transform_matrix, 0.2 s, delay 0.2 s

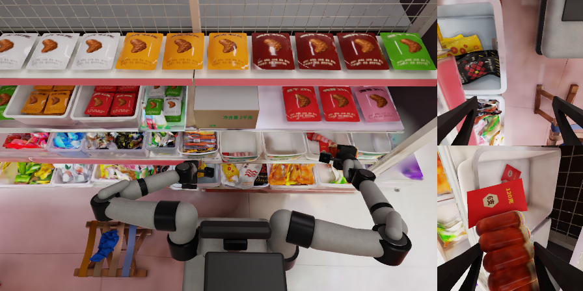R 404 -480 592, 73 -5 -68, 67 -7 74, 57. L 309 186 474, 1 0 -100, -100 0 -1, 89. Camera -106 33 1592, 47 2 -88, 2 -100 -1
right matrix: 0.080 0.674 0.735 0.404 0.997 -0.065 -0.049 -0.480 0.015 0.736 -0.677 0.592; gripper: 0.057
left matrix: -0.002 -1.000 0.013 0.309 -1.000 0.002 0.004 0.186 -0.004 -0.013 -1.000 0.474; gripper: 0.089

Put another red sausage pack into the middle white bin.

right matrix: -0.005 0.646 0.763 0.445 1.000 -0.002 0.008 -0.478 0.007 0.763 -0.646 0.567; gripper: 0.019
